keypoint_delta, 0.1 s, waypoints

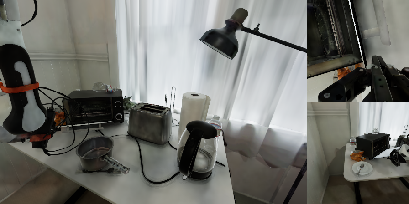R -481 370 555, 7 52 85, -8 85 -52, 0. Camera 460, 1 34 94, 100 -4 0

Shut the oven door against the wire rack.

R480440559505493502506494503
